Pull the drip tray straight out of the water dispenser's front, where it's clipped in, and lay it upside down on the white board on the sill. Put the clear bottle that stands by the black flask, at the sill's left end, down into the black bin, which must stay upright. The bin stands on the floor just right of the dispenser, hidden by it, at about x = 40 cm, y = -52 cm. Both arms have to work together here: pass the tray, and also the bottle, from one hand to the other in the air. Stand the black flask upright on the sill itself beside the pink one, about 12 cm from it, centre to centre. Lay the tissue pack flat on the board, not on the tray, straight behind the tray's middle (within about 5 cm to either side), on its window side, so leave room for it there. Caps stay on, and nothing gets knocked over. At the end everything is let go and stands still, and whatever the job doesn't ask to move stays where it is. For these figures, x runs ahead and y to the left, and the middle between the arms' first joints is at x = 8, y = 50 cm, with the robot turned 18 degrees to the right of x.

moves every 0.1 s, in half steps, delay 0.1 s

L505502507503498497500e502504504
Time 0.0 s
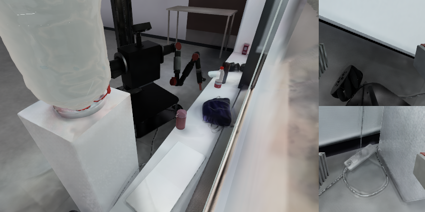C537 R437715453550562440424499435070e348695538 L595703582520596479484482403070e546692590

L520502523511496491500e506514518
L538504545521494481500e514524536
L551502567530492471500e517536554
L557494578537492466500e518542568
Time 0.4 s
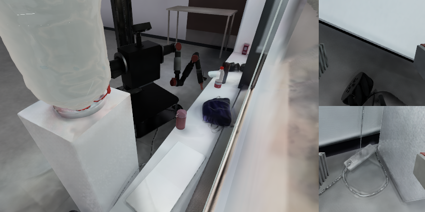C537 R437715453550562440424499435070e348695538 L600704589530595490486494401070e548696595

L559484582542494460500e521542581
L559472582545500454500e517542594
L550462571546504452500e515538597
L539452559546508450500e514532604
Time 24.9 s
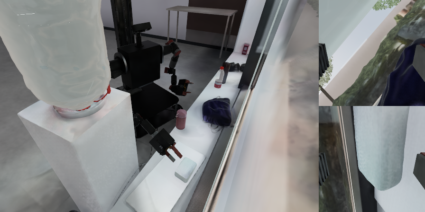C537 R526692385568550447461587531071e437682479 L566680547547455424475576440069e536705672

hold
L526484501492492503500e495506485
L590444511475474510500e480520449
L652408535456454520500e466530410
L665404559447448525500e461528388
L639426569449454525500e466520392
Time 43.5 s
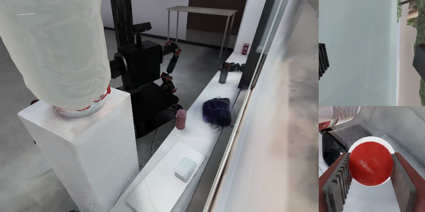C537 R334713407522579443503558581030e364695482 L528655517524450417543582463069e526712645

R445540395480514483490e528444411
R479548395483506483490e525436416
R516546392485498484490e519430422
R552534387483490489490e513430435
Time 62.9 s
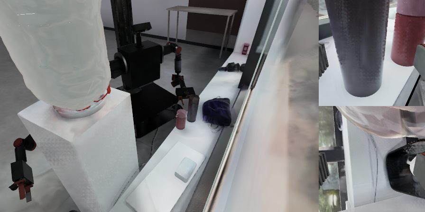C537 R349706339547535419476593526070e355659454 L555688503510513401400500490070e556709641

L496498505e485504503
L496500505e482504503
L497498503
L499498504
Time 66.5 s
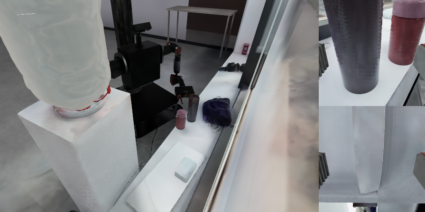C537 R370700409588500453500600500070e368691473 L554687505510513401400500490070e552710642

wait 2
R504500498
R508500497
R515498492
R520498488
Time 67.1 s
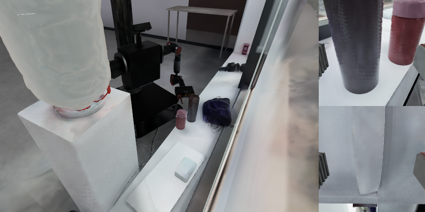C537 R372700409588500453500600500070e369691472 L554687505510513401400500490070e552710642

R523496488
R524496487
R524498487
R523498488
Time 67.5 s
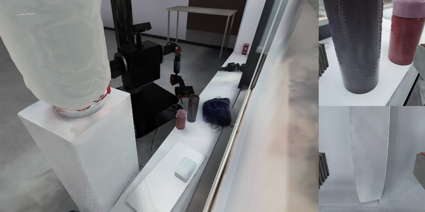C537 R377700406588500453500600500070e373691471 L554687505510513401400500490070e552710642

R523498488
R524500487
R526500488
R524500487
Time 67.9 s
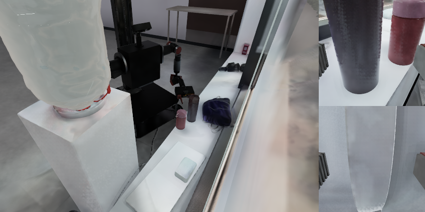C537 R382699404588500453500600499070e377691469 L554687505510513401400500490070e552710642

R524500487
R522500490
R518500492
R512500495
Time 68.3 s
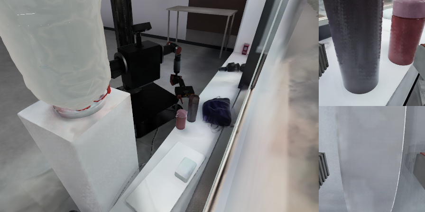C537 R386699401588500453500600499070e381691469 L554687505510513401400500490070e552710642

R504500498500500500460
R501500498500500500460
R500500500500500500460
R500500500500500500467
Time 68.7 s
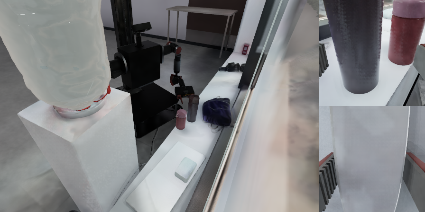C537 R387699401588500453500600499043e382691468 L554687505510513401400500490070e552710642

R500500500500500500479
R500500500500500500481
R500500500500500500481
R500500500500500500481
R497500500
R496500502
R490500505
R486500507
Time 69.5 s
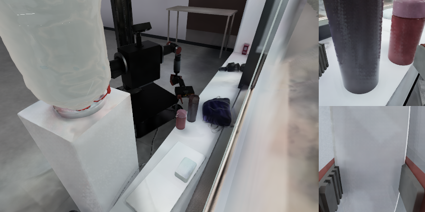C537 R387699401588500453500600499036e382691468 L554687505510513401400500490070e552710642

R481500510
R480500512
R477500512
R477500512
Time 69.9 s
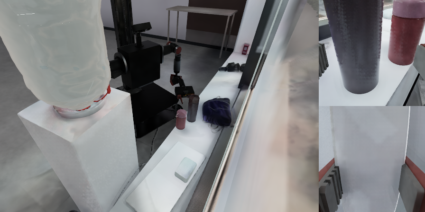C537 R383699403588500453500600499036e379691469 L554687505510513401400500490070e552710642

R486500507
R486500507
R482500508
R486500507
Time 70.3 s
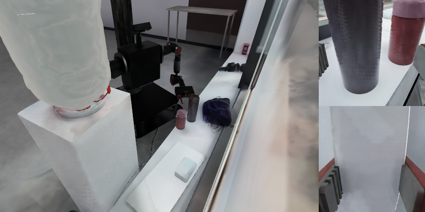C537 R380699405588500453500600499036e376691470 L554687505510513401400500490070e552710642

R488498505
R486496507
R486496507
R490498505
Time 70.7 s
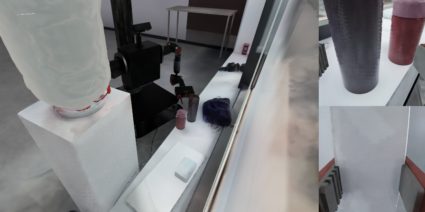C537 R377699406588500453500600500036e374691470 L554687505510513401400500490070e552710642

R489492507
R484484510
R482482508
R482482508
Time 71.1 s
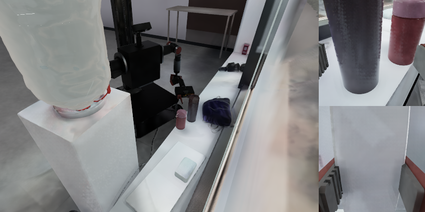C537 R374697408588500453500600500036e372690470 L554687505510513401400500490070e552710642

R486486507
R492492503e489504509
R496496502e492504509
hold
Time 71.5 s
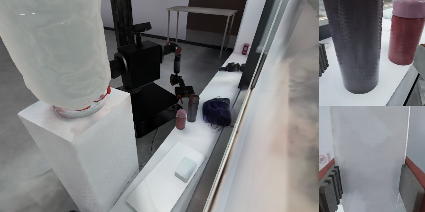C537 R372695409588500453500600500036e370690471 L554687505510513401400500490070e552710642

hold
hold
R505510510506498502490e501506508
R513534537518496510490e505526534
R526562575531490516490e509548566
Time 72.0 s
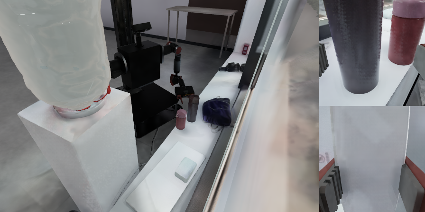C537 R372696411588504453498600504036e370692474 L554687505510513401400500490070e552710642

R541578612540486521490e511560598
R558578644544480522490e511562625
R572570675547472522490e507554646
R577554687545470518490e502538652
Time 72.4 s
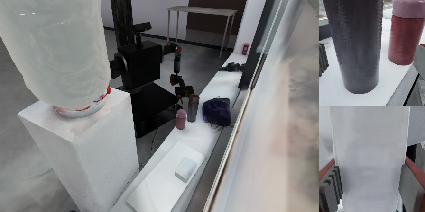C537 R382711437591529470481593532036e372703495 L554687505510513401400500490070e552710642

R572536677539472513490e501520640
R560516648532476506490e500506613
R536506594520484504490e498500570
R511502536507494501490e499498526
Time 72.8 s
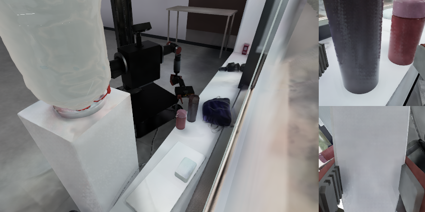C537 R396717470591541497466579551036e372708520 L554687505510513401400500490070e552710642

R502500507
hold
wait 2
R511502496e507502498
R544510485502500501490e529506496
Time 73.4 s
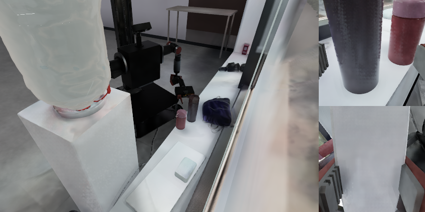C537 R398717472591541499465579551036e374708523 L554687505510513401400500490070e552710642

R587518472e558512494
R629516463502498501490e586512492
R665504454496498502490e607508489
R695480448489498501490e625500489
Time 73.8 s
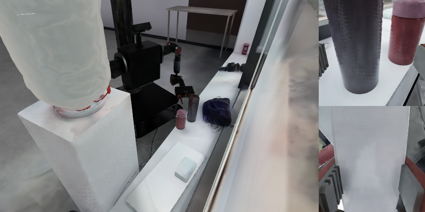C537 R419721466591542500464578552036e387709522 L554687505510513401400500490070e552710642

R714446449481498497490e634488488
R716410453475500495490e634476491
R713368461468502491490e636464492
R692334472462506486490e626454497
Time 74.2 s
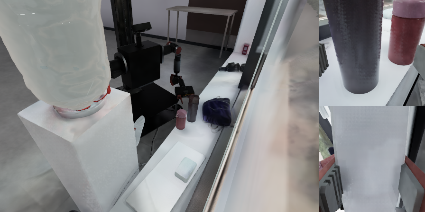C537 R464706455591540493465585539036e414706520 L554687505510513401400500490070e552710642

R664312487460508482490e611450503
R629308503463508479490e593448505
R593324514469508478490e573454507
R561360518476506482490e552464507
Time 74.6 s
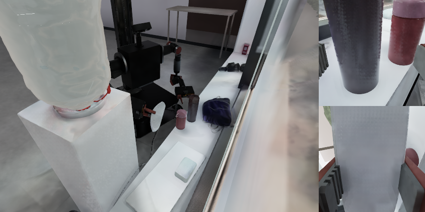C537 R496668453595524479479597516036e436697520 L554687505510513401400500490070e552710642

R531414513483504489490e530478505
R509468505494502495490e510492503
R502496501
hold
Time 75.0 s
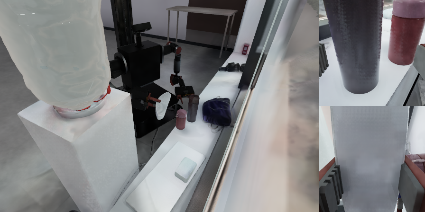C537 R502653455596515475486599507036e442692521 L554687505510513401400500490070e551710642

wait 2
L498498499500500506500e500500497
L492494494500500518500e493502489
L483488486497498534500e483504477
L473478477496498551500e475504465
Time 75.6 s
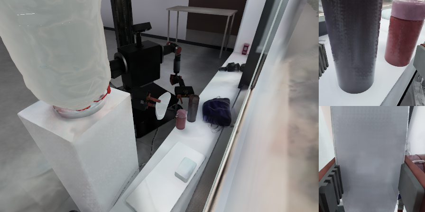C537 R502653455596515475486599507036e442692521 L553686504509514401401490490070e550710640

L464470472495500564500e468504454
L454462468494500574500e463502448
L445454466495502580500e458498441
L438448468496504581500e455494438
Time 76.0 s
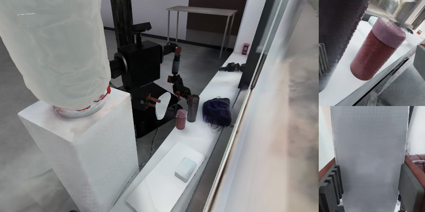C537 R502653455596515475486599507036e442692521 L544680498503513401418443490070e543711630

L431438470498508585500e455490435
L428434473499510581500e457486437
L429432476500512577500e458484441
L432432481501514569500e462482446
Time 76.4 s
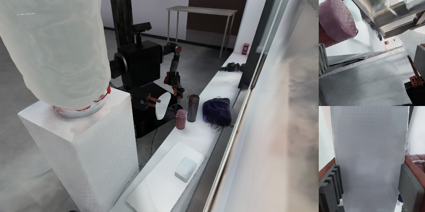C537 R502653455596515475486599507036e442692521 L530667492490510401467406494070e534709618

L437434488502514559500e466482450
L448444493502512549500e473484461
L459454496503510537500e479486469
L477474499502506520500e489492482
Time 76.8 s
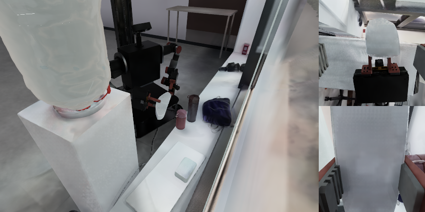C537 R502653455596515475486599507036e442692521 L518655489478505403508401493070e527705609

L490488499499502507500e495496493
L497498500
hold
hold
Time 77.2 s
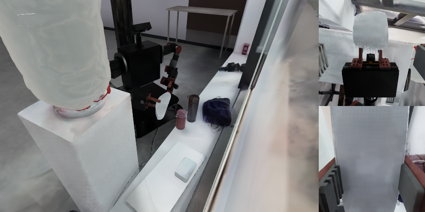C537 R502653455596515475486599507036e442692521 L516652489476503403514401494070e526704606

hold
L493500481e499494486
L480502441e490482465
L469504416e485472450
L474500435e487476460
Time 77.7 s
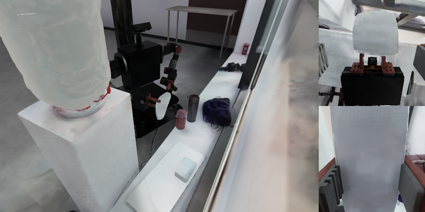C537 R502653455596515475486599507036e442692521 L513654481476503403513401493070e525703603

L488498471e493488481
L497498495
hold
hold
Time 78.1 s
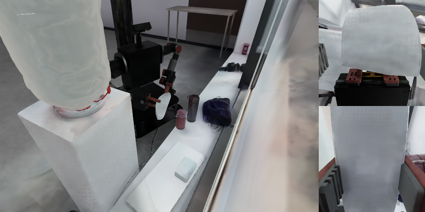C537 R502653455596515475486599507036e442692521 L510653475475503403514401493070e523700599

hold
L500498500500502500460
L500500500500502500460
L500500500500500500460
L500500500502500501466
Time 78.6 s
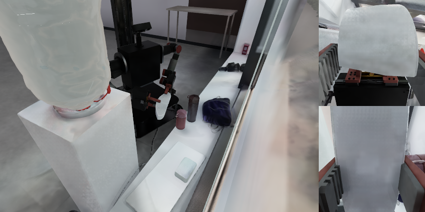C537 R502653455595515475486599507036e442692521 L510653475475503403514401494042e524700599

L500500500500500500479
L500500500500500500480
L500500500500500500480
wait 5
R500500500500500500536
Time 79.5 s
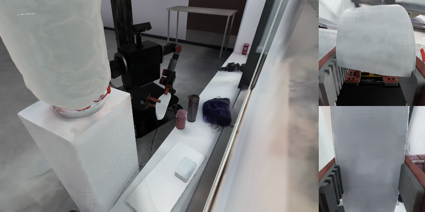C537 R502654455596515475486599507036e442692521 L510653475475503403514401493036e524700599

R500498500500500500536
R500498500499500502528
R500500500500500500516
hold
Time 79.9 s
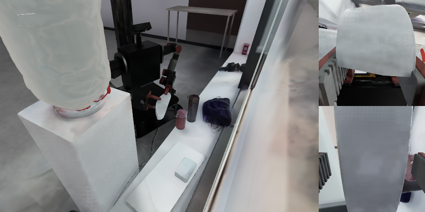C537 R502653455596515475486599507069e442692521 L510653475475503403514401493036e524700599

hold
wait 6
R475496505e496504489
R428488517e488510471
R422488520e486510467
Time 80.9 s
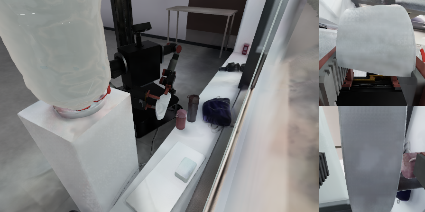C537 R498652456596515475486599507071e442693520 L510653475475503403514401493036e524700599

R462496510e492506482
R493500502
hold
hold
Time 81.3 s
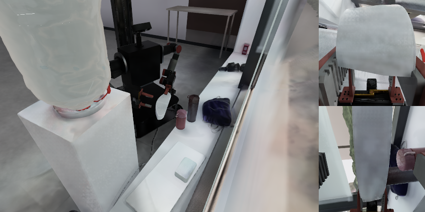C537 R490651458596515475486599507071e440694516 L510653475475503403514401493036e526700599

hold
L500500500490502457490
L500500500478502412490
L503500500474502401490
L503500500475504403490
L503500500475504403490e580482492
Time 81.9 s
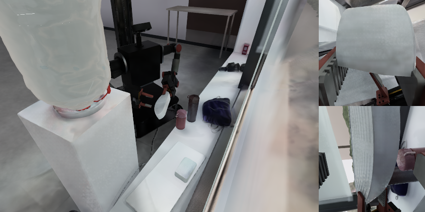C537 R490651458596515475486599507071e440694516 L510653475475503403455411509036e541700598

L503498500474504401490e565480492
L500500500474504404490
L501498498473502403490
L500498500474502401490
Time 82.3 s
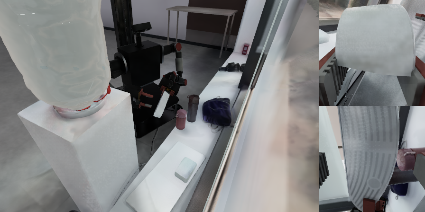C537 R490651458596515475486599507071e440694516 L510653475474503403408469524036e558695596

L503498500475504400490e536478494
L503500500474504401490e506498500
L500500500474504404490
L500498500474504404490
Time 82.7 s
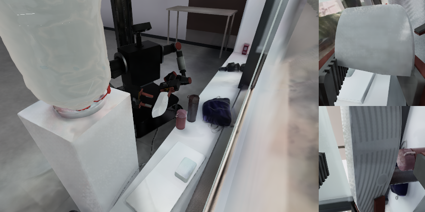C537 R490651458596515475486599507071e440694516 L510654475474503403415547524036e566690594

L501498498474502404490e493504502
L500500500474502404490e487508502
L500502500474504404490
L500500500487502447490
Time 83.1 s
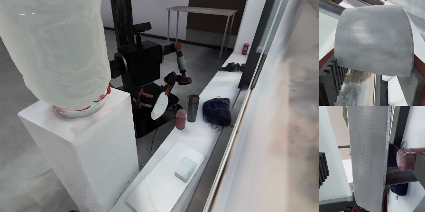C537 R490651458596515475486599507071e440694516 L510654475474504403473596511036e566690594

L500500500498500490490e492504501
Le490508502
hold
hold
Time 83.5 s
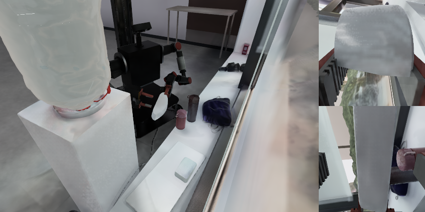C537 R490651458596515475486599507071e440694517 L510654475475504403487599507036e566690594

hold
R523504491e504498511
R569514478e511492533
R581520479e512492539
R542512494e505496522
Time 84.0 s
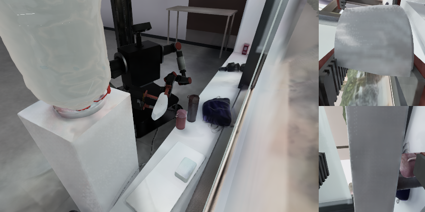C537 R499653455596515475487599507071e441693519 L510654475475504403487599507036e566690594

R508502499
hold
hold
hold
R500500500498500499460
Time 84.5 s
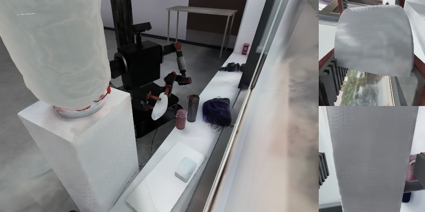C537 R502654455596515475487599507071e442692522 L510654475475504403487599507036e566690594

R500500500500500500460
R500500500500500500460
R500500500500500500467
R500500500500500500479
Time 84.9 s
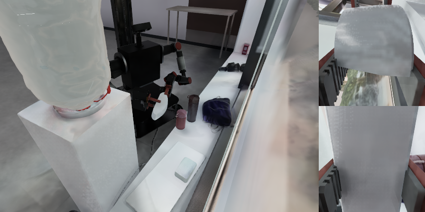C537 R502654454596515475487599507036e442693522 L510654475475504403487599507036e566690594

R500500500500500500481
R500500500500500500481
R500500500500500500481
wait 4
L500500500500500500535
L500500500500500500535
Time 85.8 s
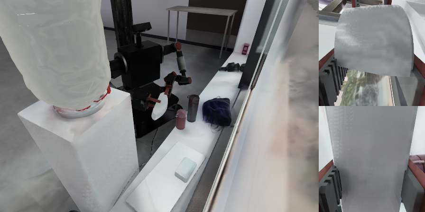C537 R502654454596515475487599507036e442693522 L510654475475504403487599507039e566690594

L500500500500500500527
L500500500500500500515
hold
hold
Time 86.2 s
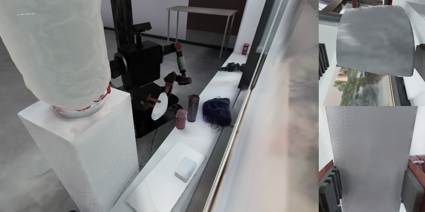C537 R502654454596515475486599507036e442692522 L510654475475504403487599507069e566690594

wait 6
R500506484502504501490e501498498
R505520441505512504490e510492488
R510540390509522505490e519484474
R513558353513528509490e527476462
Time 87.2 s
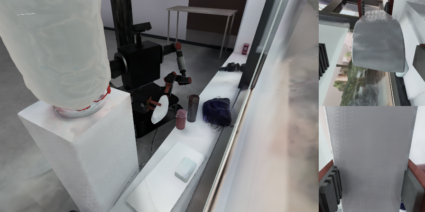C537 R503657446593517469485598511036e443691520 L510654475475504403487599507069e566690594

R514576336514532515490e532466454
R516588337513530519490e534460450
R521594355510526522490e534454450
R526588380506520524490e531454455
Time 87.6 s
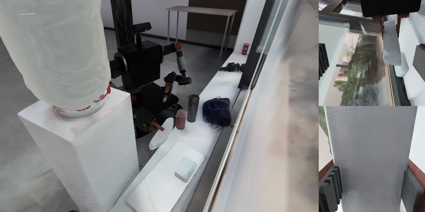C537 R506675412582532452477594524036e450684511 L510654475475504403487599507069e566690594

R532578407505514522490e526456457
R533558434502508520490e521460466
R529538457500502516490e518466473
R521520478499500510490e509480484
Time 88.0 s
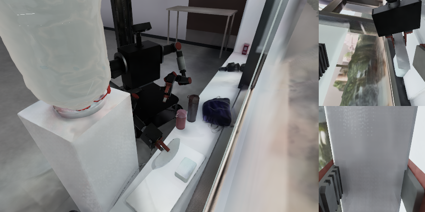C537 R513691394571546446465589529036e455676503 L510654475475504403487599507069e566690594

R508504491e502492494
hold
hold
hold
